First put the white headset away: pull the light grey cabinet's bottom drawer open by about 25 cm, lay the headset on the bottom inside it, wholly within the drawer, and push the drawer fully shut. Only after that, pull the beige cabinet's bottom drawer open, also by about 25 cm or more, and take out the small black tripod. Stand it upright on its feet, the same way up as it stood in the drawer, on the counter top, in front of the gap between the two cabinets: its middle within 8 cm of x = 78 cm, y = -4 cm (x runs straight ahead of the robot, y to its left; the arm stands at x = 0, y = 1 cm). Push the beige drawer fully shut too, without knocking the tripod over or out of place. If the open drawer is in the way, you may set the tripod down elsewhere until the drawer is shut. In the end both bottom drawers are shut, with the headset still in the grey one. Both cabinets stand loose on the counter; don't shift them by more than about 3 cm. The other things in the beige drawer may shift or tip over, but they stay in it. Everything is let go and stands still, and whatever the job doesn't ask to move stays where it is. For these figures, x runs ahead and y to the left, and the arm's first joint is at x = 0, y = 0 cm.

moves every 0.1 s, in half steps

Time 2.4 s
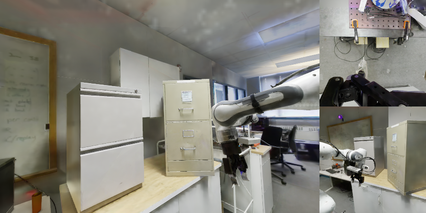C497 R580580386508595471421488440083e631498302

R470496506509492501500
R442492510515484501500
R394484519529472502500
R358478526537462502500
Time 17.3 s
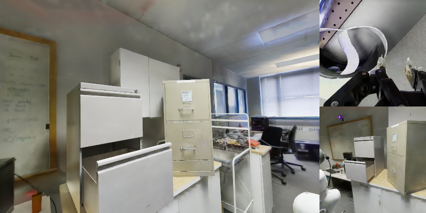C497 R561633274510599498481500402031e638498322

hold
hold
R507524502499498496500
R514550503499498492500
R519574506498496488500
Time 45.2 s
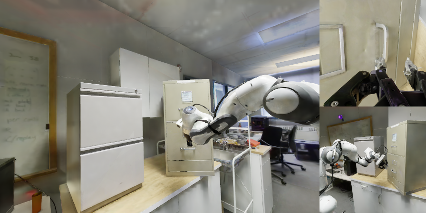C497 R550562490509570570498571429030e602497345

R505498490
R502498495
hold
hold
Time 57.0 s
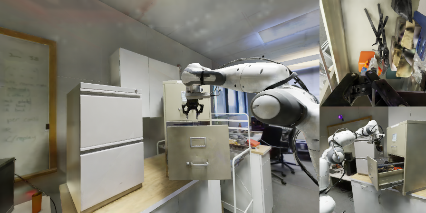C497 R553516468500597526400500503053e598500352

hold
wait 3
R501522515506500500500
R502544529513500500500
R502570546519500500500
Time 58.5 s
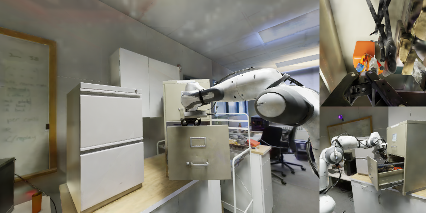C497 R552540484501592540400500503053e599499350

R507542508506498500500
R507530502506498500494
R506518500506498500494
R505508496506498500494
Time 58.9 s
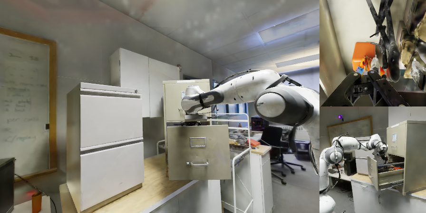C497 R552544485501592540400500503048e600499350

R504504494
R504502494
R504502494
R505502492
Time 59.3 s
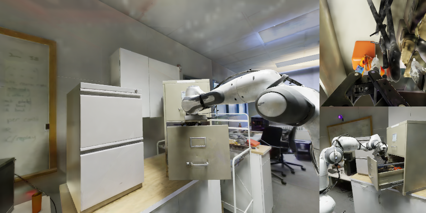C497 R553544486501591542400500503047e600499349

R503502490
R501502491
R498500494
hold
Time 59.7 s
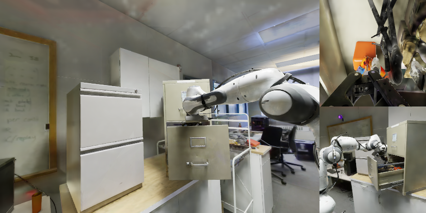C497 R553544484501590543400500503047e601498347

R497500503499500498460
R499500504499500498460
R500500506500500500460
R500500506498500501464
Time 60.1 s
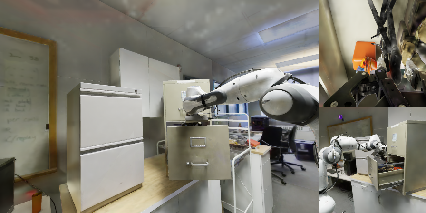C497 R553544484501590543400500502032e601498347

R500500506498500501468
R500500506498500501468
R500500506498500501468
R500500506
R499500504
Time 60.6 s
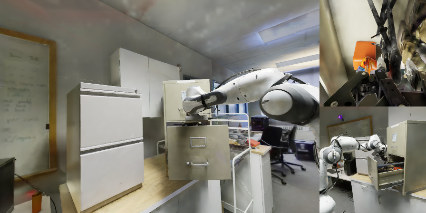C497 R553544484501590543400500503032e601498347

R499500504
hold
hold
R497500497
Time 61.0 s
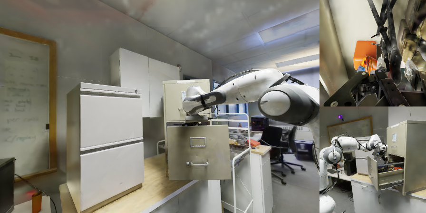C497 R553544485501590543400500503032e601498348

R497500497
R496500495
R496502495
R496502495
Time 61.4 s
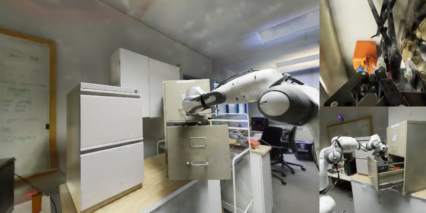C497 R553544485501591542400500503032e601498348

R499502496
R499502496
R499502496
R499502496
R499502496
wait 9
R499470492
R500440487
R501404480504500499490
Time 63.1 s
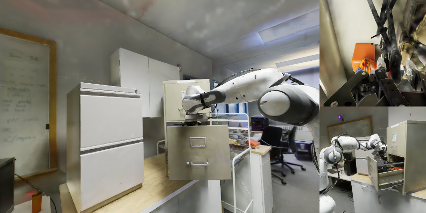C497 R552542483501592540400500502032e601498348

R503374480508500499490
R506348470515500499490
R509336461518500498490
R509330454522500496490
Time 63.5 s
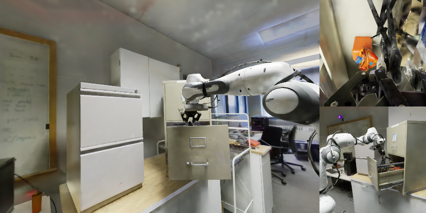C497 R551524477498590543400498501032e602497345

R510328452526500495490
R508326457530498494490
R504322464530496495490
R497318474533494497490
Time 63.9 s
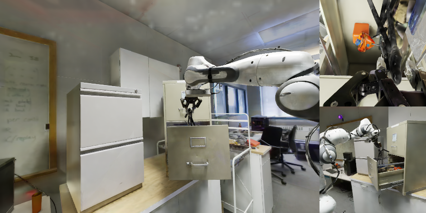C497 R549501468496585552400497497032e605495339

R491314482533490497490
R478316487535482496490
R467318486535476496490
R441338485533466499490
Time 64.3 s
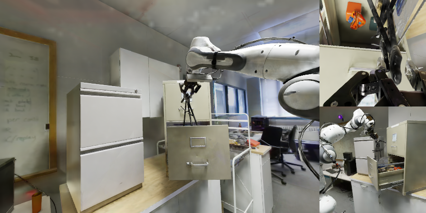C497 R544476462488577562401497485032e604495338

R417360483530458502490
R396398482525452504490
R385426482523448505490
R380446486521446505490
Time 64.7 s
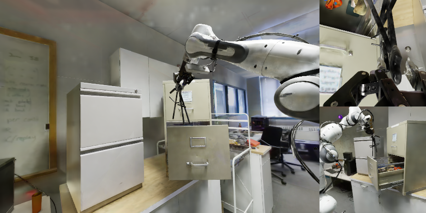C497 R528465454469572562409496459032e601496340

R378456486521446505490
R380462486521446505490
R379466484522446507490
R379480484519446506490
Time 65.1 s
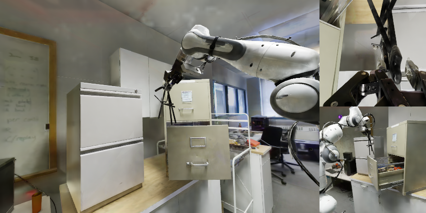C497 R509464447450569552426496433032e598497342

R381492483517446505490
R386516484516446503490
R386532486515446501490
R393560487513446495490
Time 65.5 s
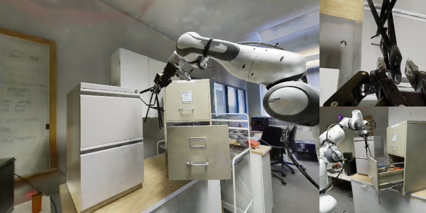C497 R491470440436569535450498413032e595498345

R398584488510448492490
R404608488509450488490
R410622486506450487490
R413630482505450485490
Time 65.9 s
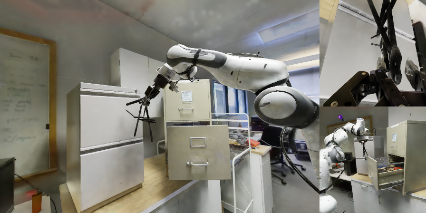C497 R476489434434574516477500403032e590501348

R417634481505450483490
R419636480504450482490
R417636483504452482490
R422634490505458483490
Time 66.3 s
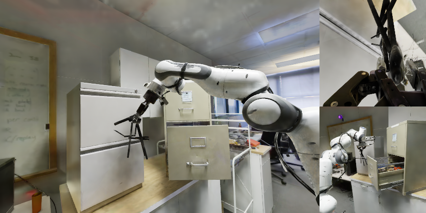C497 R463513427441581496505499400032e583505353

R426630495505462485490
R438620505506472487490
R451612511509480488490
R462606518511488490490
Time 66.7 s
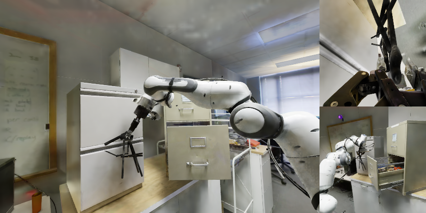C497 R454535423449585484522495403032e575511358

R470606522513494489490
R473608525515498488490
R475614526516502490490
R478614527516504490490
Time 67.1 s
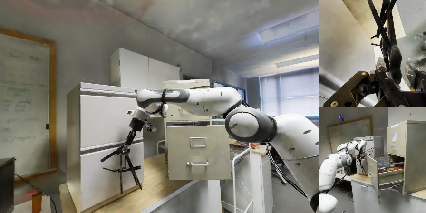C497 R450553421455588483525494403032e572514359

R480614528516504490490
R487592528517504494490
R492570531516504496490
R496548531516504498490
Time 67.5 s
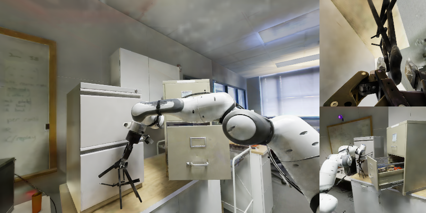C497 R447569421459590483525493403032e570515359

R501534532515504499490
R501528533515504501490
R500528534515504501490
R499530532515504501490
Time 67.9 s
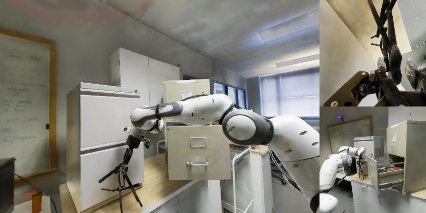C497 R447575421460590484525494403032e569516359

R501532532515504501490
R500520530515504501490
R500508530513504502490
R503504531513504500490
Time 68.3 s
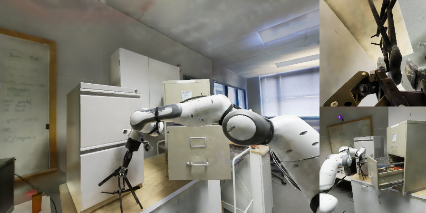C497 R447578421459590484525494403032e569515359

R505504532513504500490
R505504532513504500490
R505502532513504500490
R506502528511502500490
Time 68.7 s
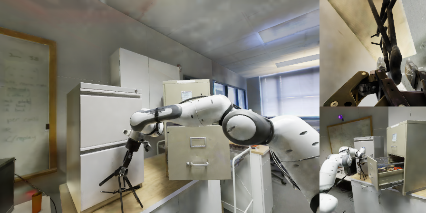C497 R447578423459590487524497403032e569515359

R505498519508502499490
R504496511
R504496505
R503496501
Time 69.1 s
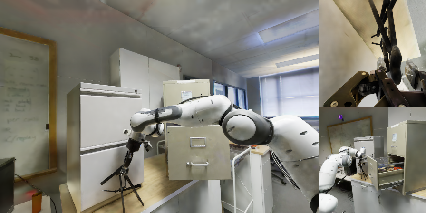C497 R447579425459591490523500403032e569515359

hold
R501498497
R501498496
R501498496
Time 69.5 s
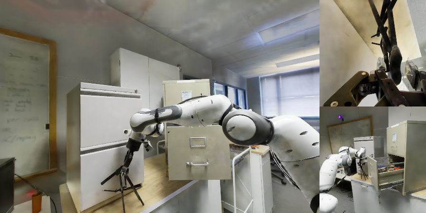C497 R447579425459591490523500403032e569515359

R501498496
hold
hold
hold
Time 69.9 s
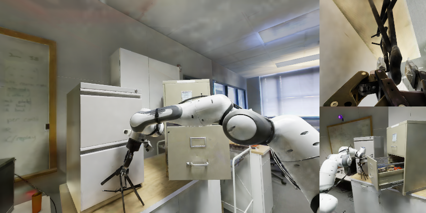C497 R447579425459591490523500403032e570515359

hold
hold
R498494501498500501522
R498492501498500501522
R510466503498500501522
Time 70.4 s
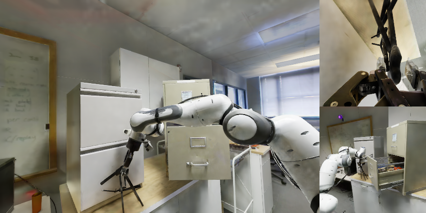C497 R447578425459591491523500403036e570515359

R521442505498500501521
R536422506498502501513
R546410505495502498505
R557408488495514498494
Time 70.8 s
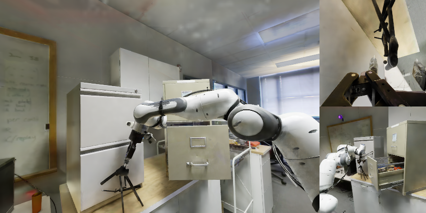C497 R451565426457590493522503402053e574511356

R563410473494526496494
R568426448494542496485
R575440426494554496490
R578452415494562496482
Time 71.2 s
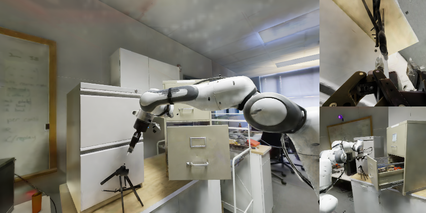C497 R459551421456590500501501400036e583503348

R578458408497566497490
R581464418497568497481
R584468427499568498490
R589474447499570498482
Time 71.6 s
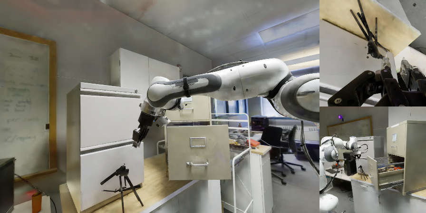C497 R470542409460590514467500406017e596496335

R591478463499570498490
R596484483499568498489
R599488496500568500500
R606494517499568498500
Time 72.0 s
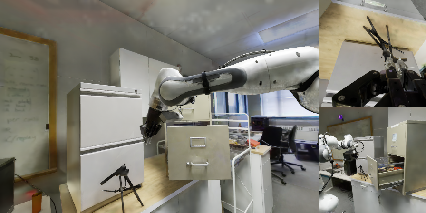C497 R484537407466590528436500423006e607494326

R616498533499570496500
R624502549496570495500
R627504556496570495500
R629504562498568494490
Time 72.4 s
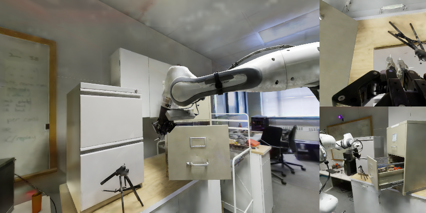C497 R502535415477590537413498450005e613493321

R629504564498568494494
R623506564498556494500
R618506562498544494500
R603506556498530494500
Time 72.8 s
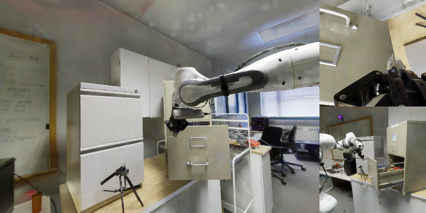C497 R520535426488590542403498476000e616494318

R590506550498518494500
R558506530496510495500
R530506513498504494500
R511506502498500494500
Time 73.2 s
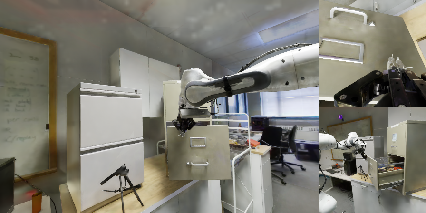C497 R529535431490590543402497483000e618494317

R504506499498498494500
R502506499498498494500
R500506500498498494500
R500506500498498494500
R500504500498498494500
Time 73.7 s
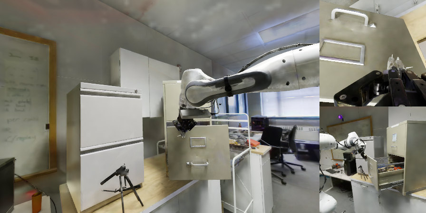C497 R530535430491590542402498482000e618494317

R499502503
R498500505
R496500506
R496498506
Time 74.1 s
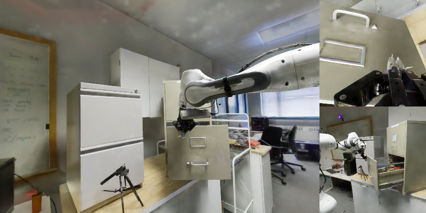C497 R530536430492591542402500482000e618494317

R496496506
R497496503
R499496503
hold
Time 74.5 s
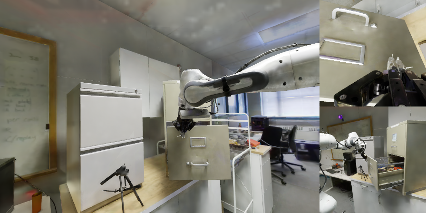C497 R529536431492591541402500482000e617494318

hold
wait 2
R501500508
R502500516
R501500525
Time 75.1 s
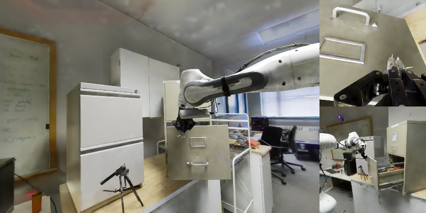C497 R530535432492591541402500482000e616494318

R500500530
R499500532
R498500535
R497500539
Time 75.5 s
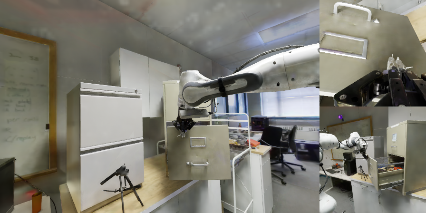C497 R530536435493591541402501482000e615493320

R498500547
R497498575503500503500
R499498604506502504500
R500498642508502505500
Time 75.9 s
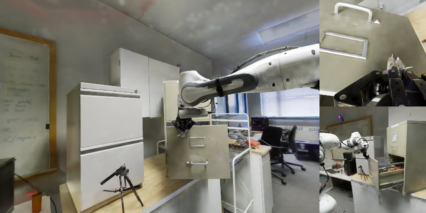C497 R530536438494591540402502482000e613493323

R500498672511502507500
R502498695513502506500
R502498707515502507500
R502498712515502507500
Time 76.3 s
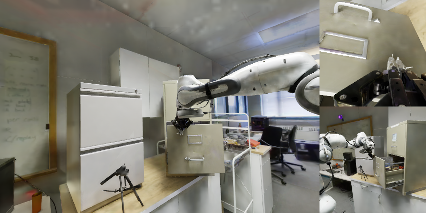C497 R531536456494590542402502482000e606494334

R501498710515502507500
R502498706515502505500
R500498702515500505500
R500498700515500507500
